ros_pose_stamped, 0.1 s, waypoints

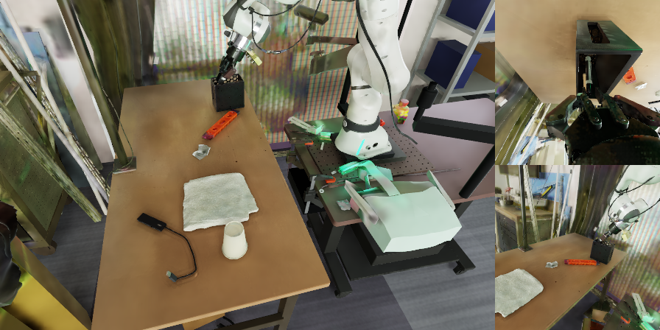R 503 -353 134, 55 7 -83, -15 99 -1, 27. Camera 599 866 764, -13 -72 -69, -98 18 0
pose: {position: {x: 0.5025, y: -0.3526, z: 0.1340}, orientation: {x: -0.074, y: 0.953, z: 0.017, w: 0.292}}
gripper: {position: 0.0271}

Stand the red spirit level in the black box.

pose: {position: {x: 0.4925, y: -0.3345, z: 0.1753}, orientation: {x: -0.102, y: 0.962, z: 0.012, w: 0.253}}
gripper: {position: 0.0270}
